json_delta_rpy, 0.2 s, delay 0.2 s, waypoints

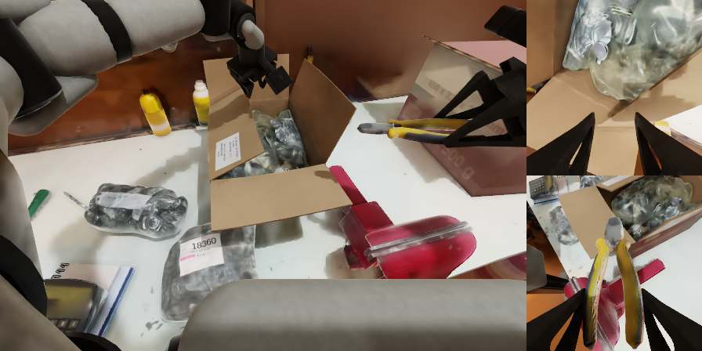R 334 -212 337, 20 65 -73, 95 -32 -2, 61. L 620 85 271, 38 -2 -92, -61 74 -27, 45. Base. Camera 63 60 517, 70 0 -72, 0 -100 0

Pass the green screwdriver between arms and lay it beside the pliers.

{"right": {"position": {"x": 20.1, "y": -45.0, "z": -10.0}, "rotation": {"roll": -0.9, "pitch": 0.2, "yaw": -4.4}, "grip": 0.33}, "left": {"position": {"x": -20.1, "y": 40.0, "z": 0.0}, "rotation": {"roll": -1.1, "pitch": -0.2, "yaw": 3.8}, "grip": 0.51}}
